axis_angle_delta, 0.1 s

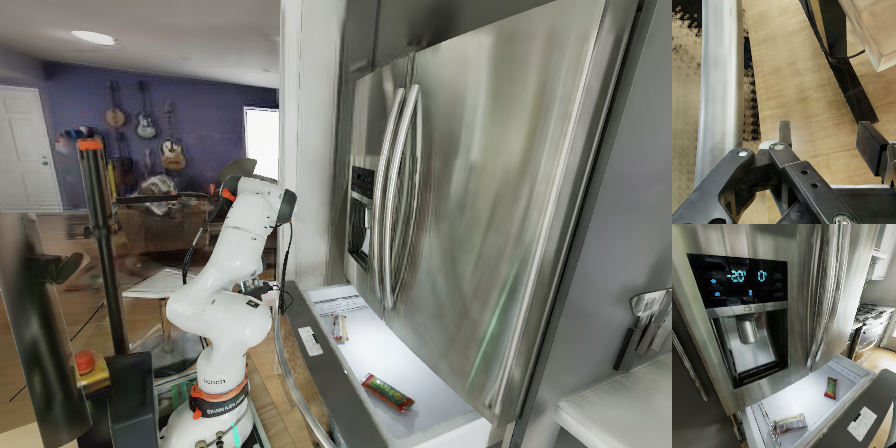R 214 342 -137, 6 -56 -82, -90 33 -30, 51. Camera -109 -624 600, 54 80 -26, 84 -54 7

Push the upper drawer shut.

position: 0.1 -0.1 0.3; rotation: 0.18 -0.98 0.12 0.1; gripper: 5.1
